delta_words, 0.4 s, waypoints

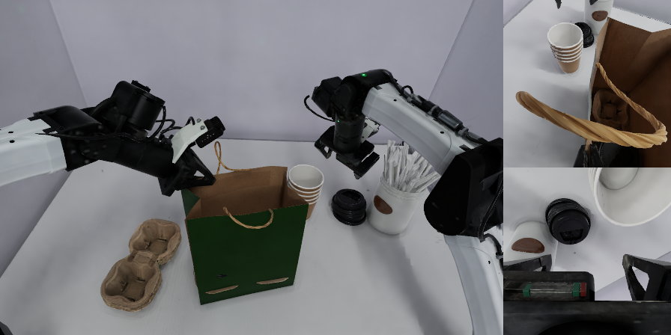R 240 499 589, 19 94 28, -68 -8 73, 87. L -69 413 437, 73 63 26, 37 -5 -93, 2. Camera 676, 2 66 75, 100 -3 0

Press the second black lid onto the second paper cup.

R right 12 down 28 away 8 tipnear 2 cw 3 tipright 3 open 1 L right 0 tipaway 0 close 1
